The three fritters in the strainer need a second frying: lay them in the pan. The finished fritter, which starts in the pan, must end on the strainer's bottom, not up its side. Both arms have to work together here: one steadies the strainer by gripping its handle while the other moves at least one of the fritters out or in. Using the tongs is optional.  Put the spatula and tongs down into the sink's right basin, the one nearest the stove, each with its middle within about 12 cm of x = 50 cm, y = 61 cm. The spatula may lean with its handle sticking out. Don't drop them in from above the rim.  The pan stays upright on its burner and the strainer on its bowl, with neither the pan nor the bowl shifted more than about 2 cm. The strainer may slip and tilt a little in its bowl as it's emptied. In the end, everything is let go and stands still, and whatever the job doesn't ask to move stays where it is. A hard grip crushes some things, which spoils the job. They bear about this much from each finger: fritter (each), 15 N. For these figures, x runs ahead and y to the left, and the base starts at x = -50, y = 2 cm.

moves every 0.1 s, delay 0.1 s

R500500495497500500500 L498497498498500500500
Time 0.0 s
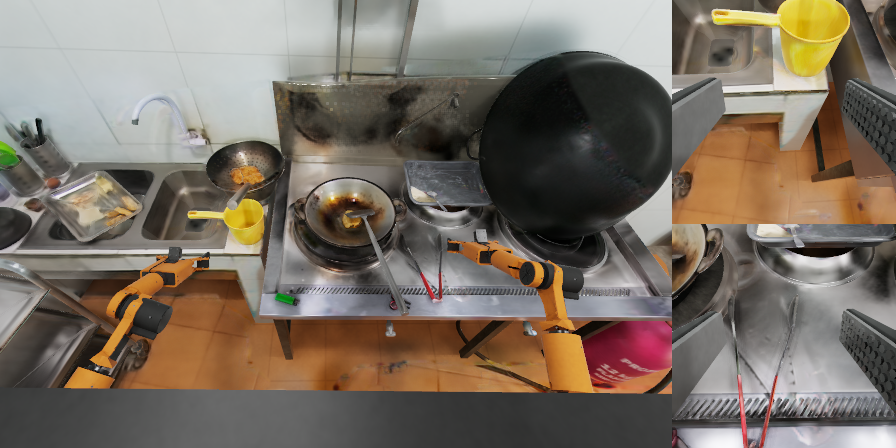C552 R601693388500569573600498502072e607649252 L405700377502565576600500497072e397651236 E500552

R499503488493499500500 L497498494496500500500
R500501478487498499500 L492491491493500500500
R501500469481497498500 L487485487490499499500
R501499461476497498500 L481476484486499499500
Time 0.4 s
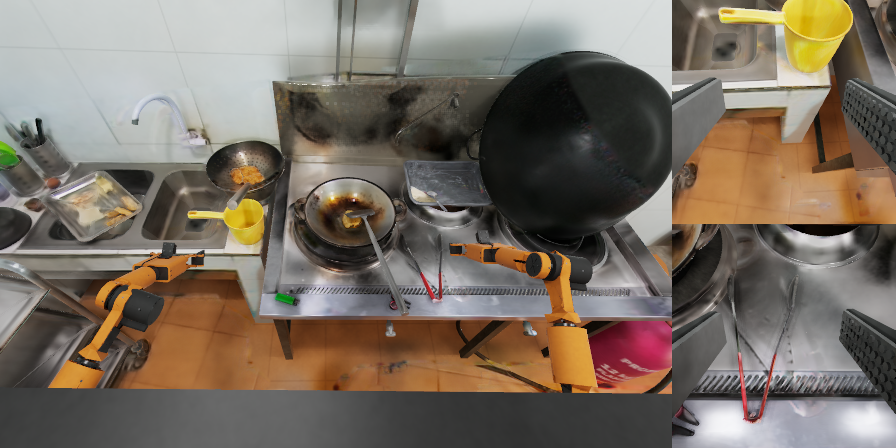C552 R602693380499581559600497505072e609647257 L402695374502571570600500498072e391650241 E500552

R502498454473496498500 L478471480483499500500
R502497452471496498500 L475466480483499500500
R502497452471496497500 L474465480482499500500
R502496453471496497500 L475465480482500500500
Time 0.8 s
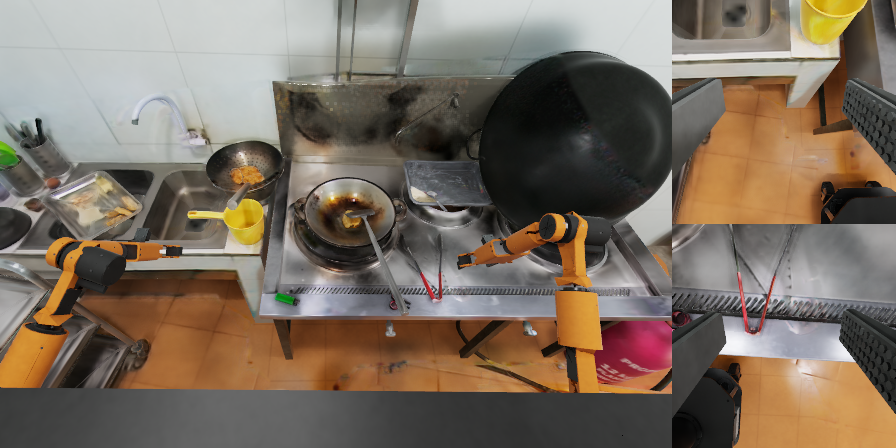C552 R603692361500598522599497512072e611642272 L391681365501587550600500499072e380644256 E500552

R502495452471496497500 L477466481483500500500
R501495458475497498500 L481472484486499500500
R501496464478497498500 L485477488489499499500
R500498475485498499500 L491486492492500499500
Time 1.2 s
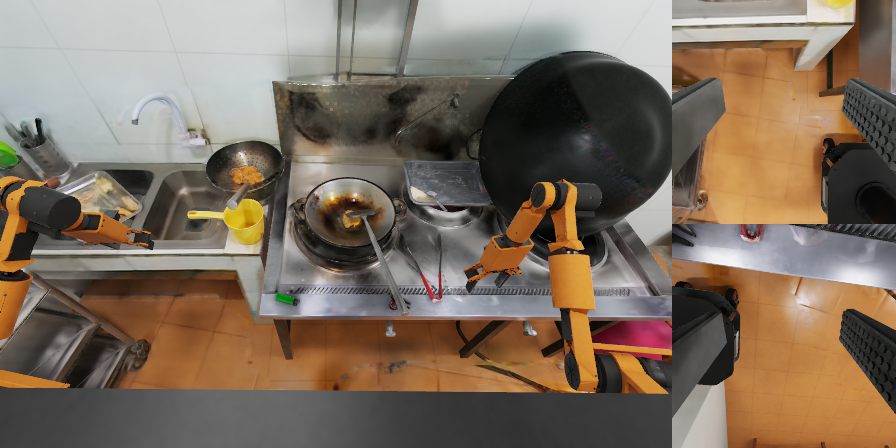C552 R605690343504599485598499518072e611636283 L382668359500595531600500500072e373636271 E500552

R500499485491499499500 L495492494495500499500e503495512
R499500491495499500500 L498499496e506500505
R499501496 L502503497
R499501497 L503503498
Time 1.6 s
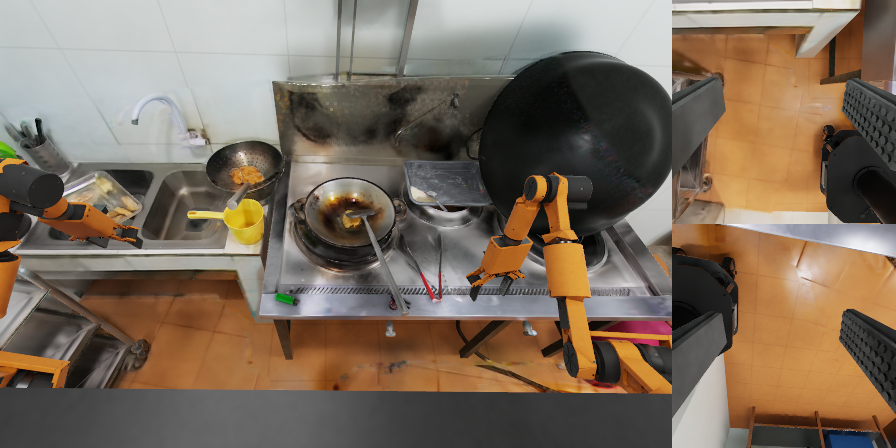C552 R605690340505597478598499519072e611634286 L380665358500596528600500500072e373634275 E500552

R499501498 L503503498
R499501498 L502504498
R498501497 L502504498
R499501498 L502502499
hold
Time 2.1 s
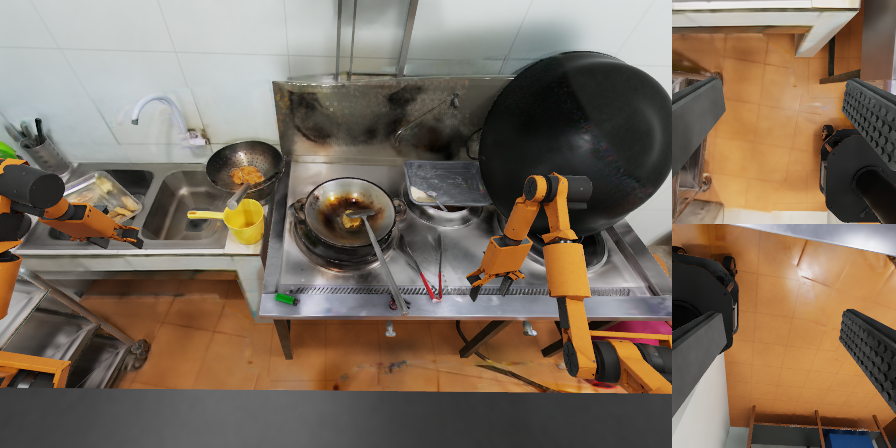C552 R605690339505597477598500519072e611634287 L380666358501596527600499500072e373634276 E500552

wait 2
B505502498
B509505496
B513507495
B516509495
B517510494
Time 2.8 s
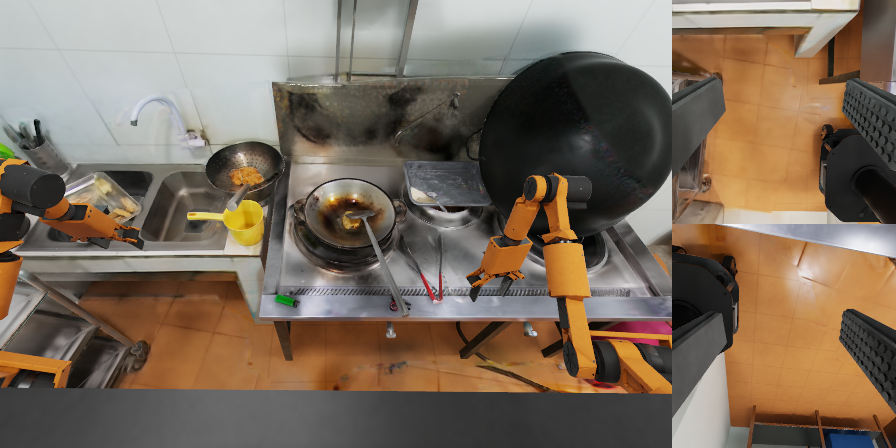C552 R604690340505597477598500519072e610634287 L380666359501596527600499500072e373634277 E500552

B517510494
B517510494
B517510494
B517510494
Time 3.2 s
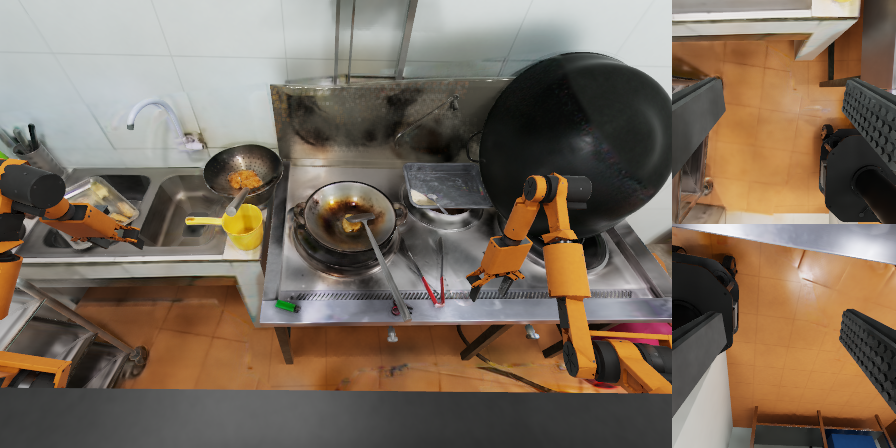C552 R605689339505597477598500519072e611633286 L380665358501596527600499500072e373633276 E500552

B518510494
B518510494
B518510494
B517510494
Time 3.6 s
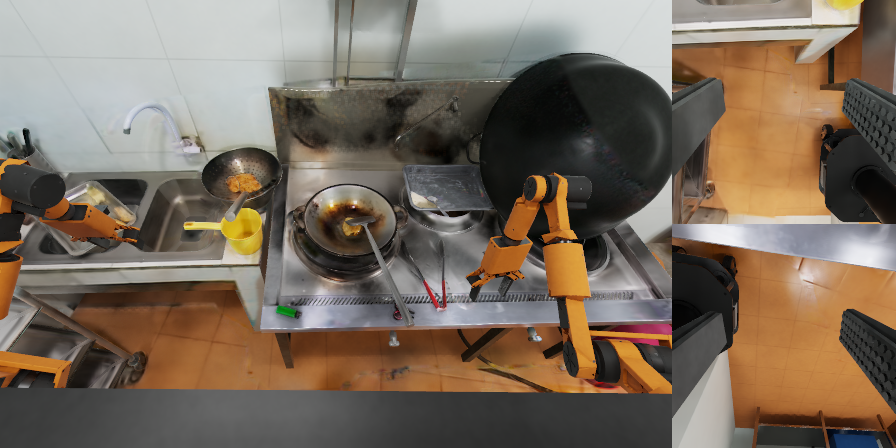C551 R605689345505597477598500519072e611633292 L381665365501596527600499500072e373633282 E500552

B517510494
B517510494
B517510494
B517510494
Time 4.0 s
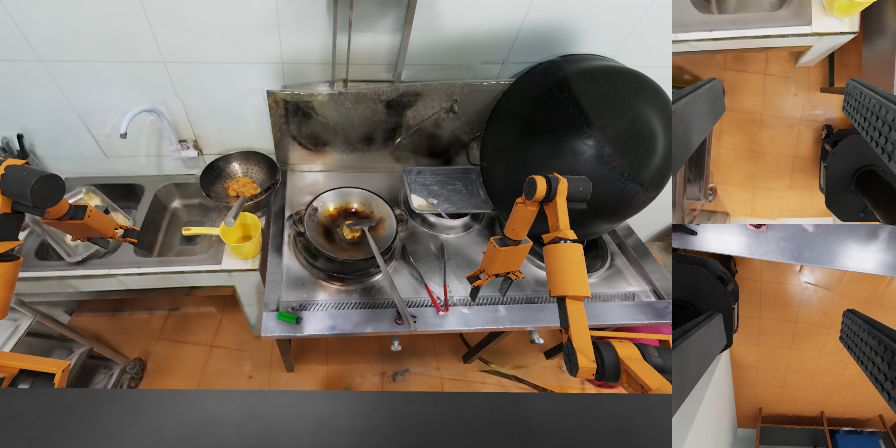C551 R606687342505597477598500519072e612630289 L382663361501596527600499500072e374631279 E500552

B517510494
B517510494
B517510494
B518510493
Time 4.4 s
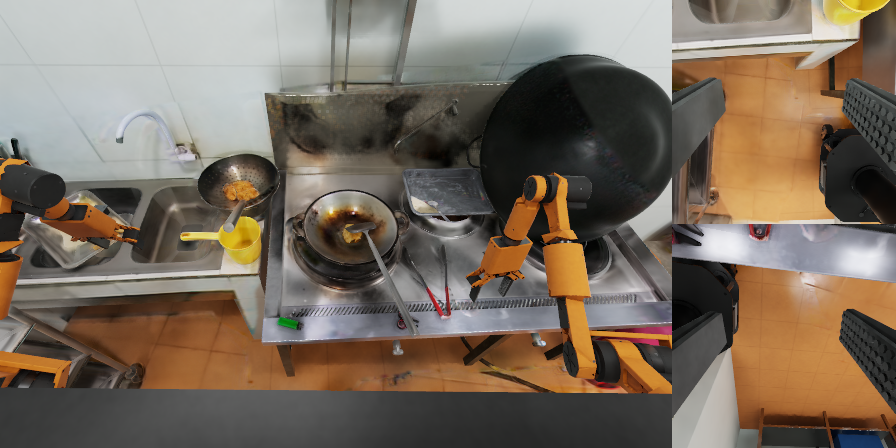C552 R602689342505597477598500519072e609632289 L378665361501596527600499500072e371633279 E500552

B518510493
B518510494
B517510494
B517510494
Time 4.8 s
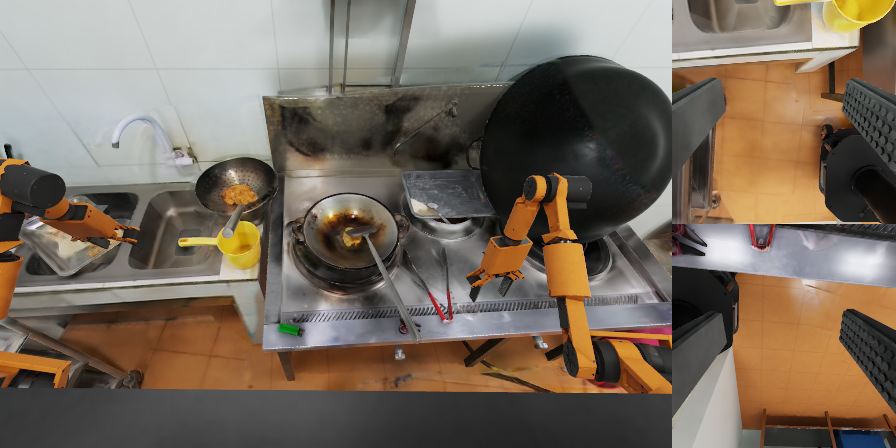C551 R597689342505597477598500519072e603633289 L373665362501596527600499500072e365633280 E500552

B517510494
B517510494
B517510494
B517510494
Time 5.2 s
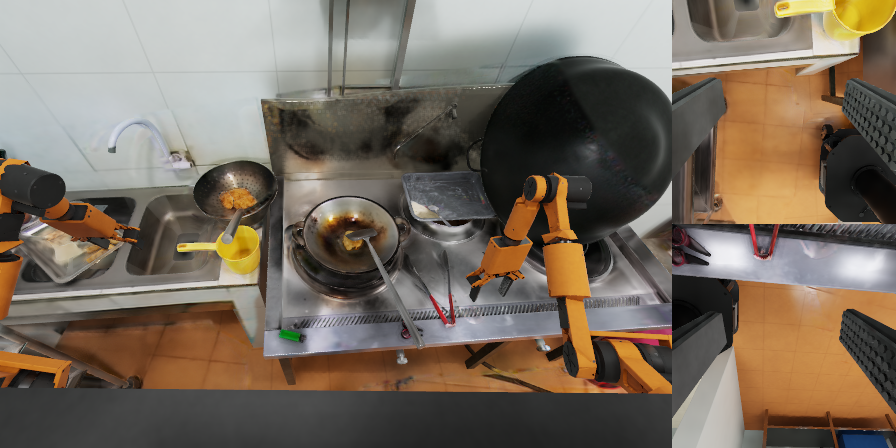C552 R605692340505597477598500520072e611635287 L381668358501596527600499500072e374636276 E500552

B517510494
B517510494
B517510494
B517510494
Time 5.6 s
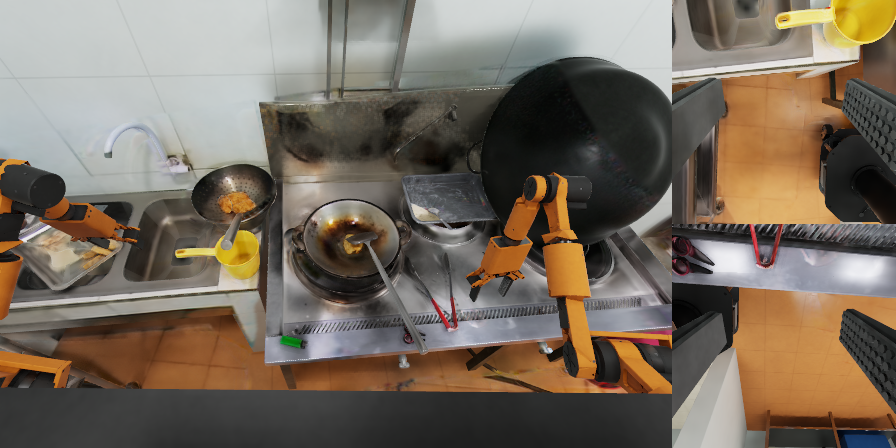C551 R603689339505597477598500519072e609633286 L379665358501596527600499500072e371633276 E500552

B517510494
B517510494
B517510494
B518510494
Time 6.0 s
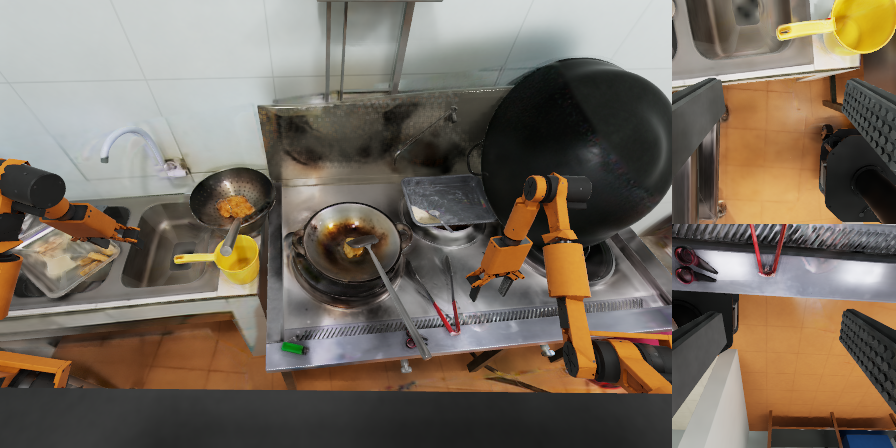C551 R603692338505597477598500519072e609636285 L379668358501596527600499500072e371636276 E500552

B518510494
B518510494
B517510494
B517510494
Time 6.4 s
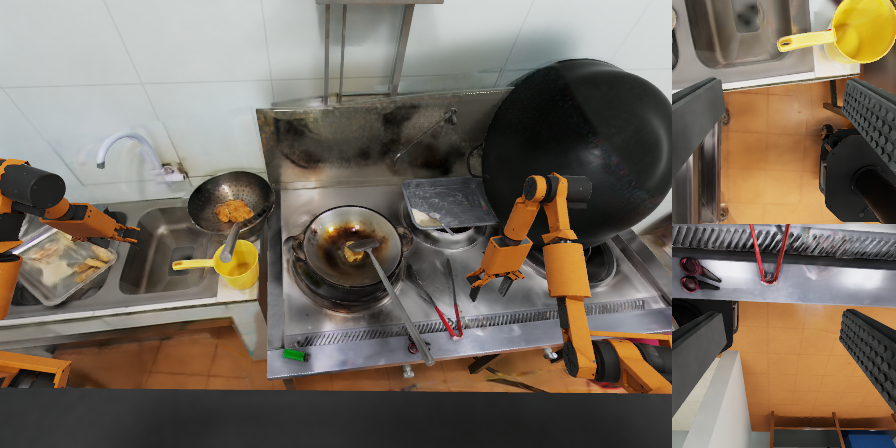C552 R603690341505597477598500519072e609634288 L379666360501596527600499500072e372634278 E500552

B517510494
B517510494
B517510494
B517510494
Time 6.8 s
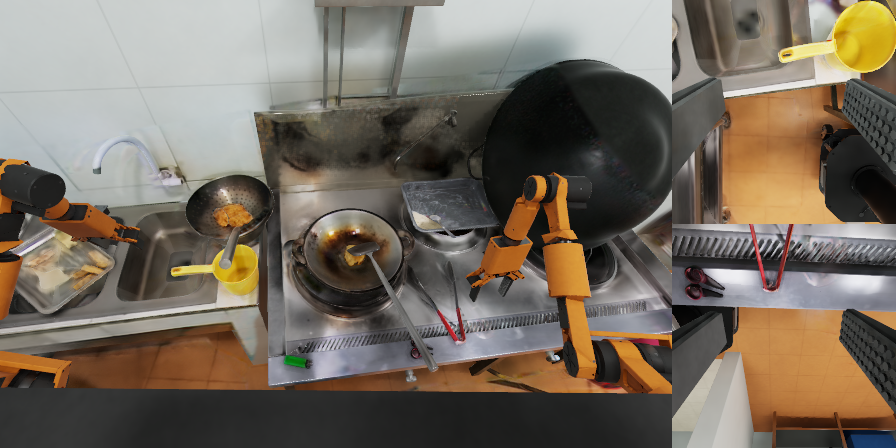C552 R607688338505597477598500519072e613632285 L383664357501596527600499500072e375632275 E500552

B517510494
B517510494
B517510494
B517510494
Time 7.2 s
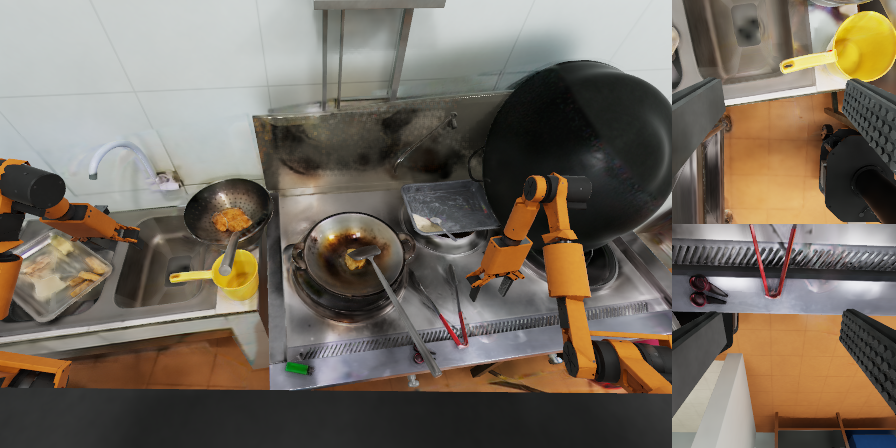C552 R602689340505597477598500518072e608633287 L378665360501596527600499499072e370633278 E500552

B517510493
B517510494
B517510494
B517510494
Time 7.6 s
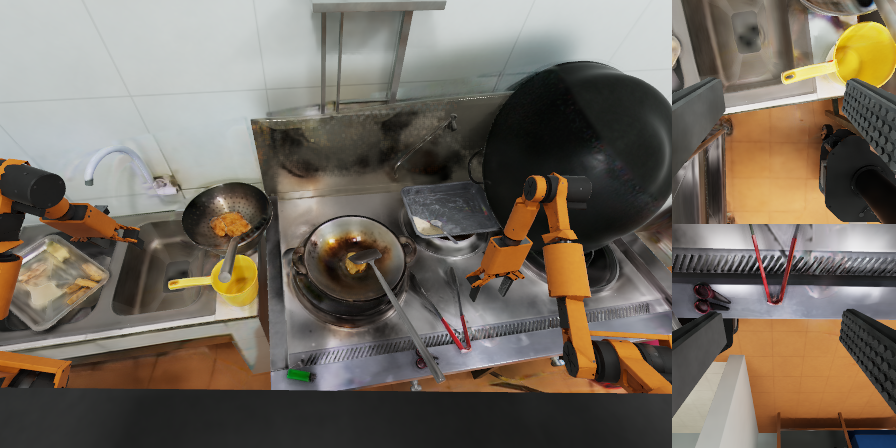C552 R602693338505597477598500519072e608637285 L378669358501596527600499500072e370637276 E500552

B517510494
B513508495
B509505497
B505503498
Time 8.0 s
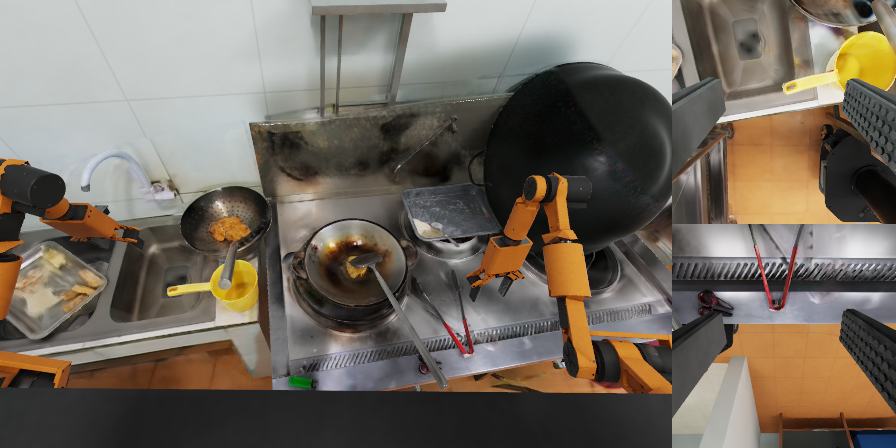C552 R609689339505597477598500519072e615633286 L385665359501596527600499500072e377633276 E500552

hold
hold
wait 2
R500506500e500507499 L500507500e500507500
R500514500e500514499 L500514500e500514500
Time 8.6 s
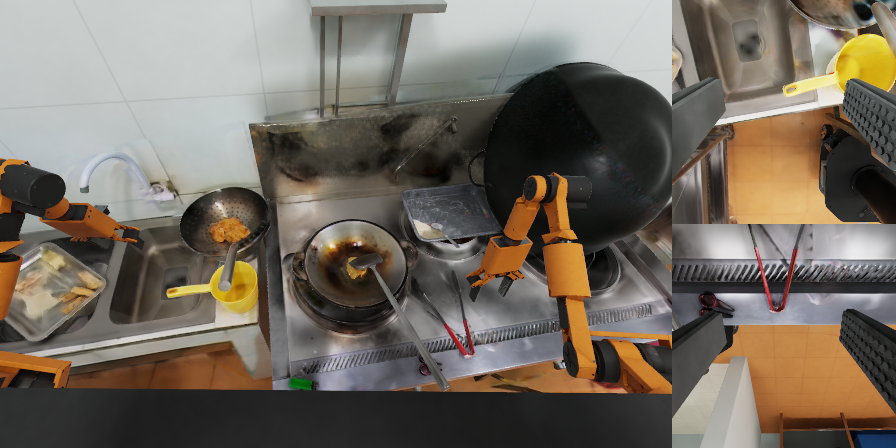C552 R606692340505597477598500520072e612637287 L382668358501596527600499500072e374637276 E500552

R500518500e500518499 L500518499e500518500
R500518500e500518499 L500518499e500518500
R500518500e500518499 L500518500e500517500
R500517500e500518499 L500518500e500517501
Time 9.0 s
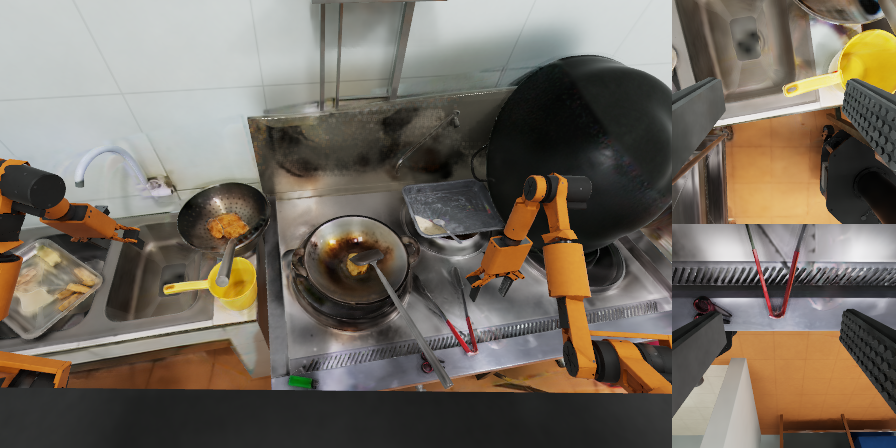C552 R610690338505597477598500519072e616634285 L385666357501596527600499500072e378634274 E500552

R500517500e500518500 L500517500e500518501
R500518501e500518499 L499517500e500518501
R500518500e500518499 L500518500e500517500
R500518500e500518499 L500518500e500517500
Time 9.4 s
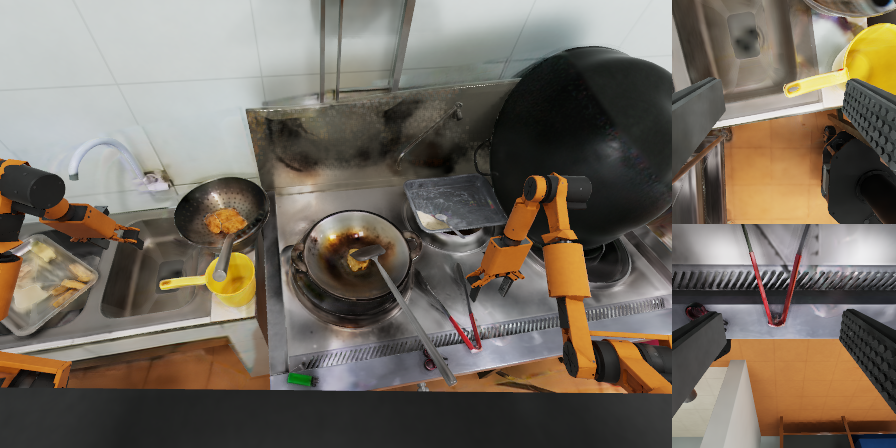C551 R605691344505597477598500520072e612635291 L381667360500596527600499501072e374635277 E500552

R500518500e500518499 L500518500e500517500
R500517500e500518500 L500518500e500518500
R500517500e500518500 L500517500e500518501
R500518500e500518499 L500517500e500518501
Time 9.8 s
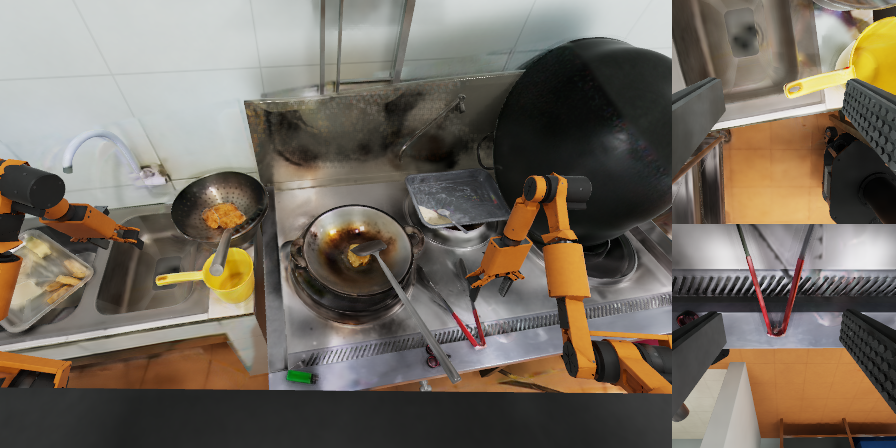C552 R602686340505597477598500519072e608630287 L377662358501596527600499500072e370630276 E500552

R500518501e500518500 L500518500e500517500
R500518500e500518499 L500518500e500517500
R500518500e500518499 L500518500e500517500
R500518500e500518499 L500518500e500517500
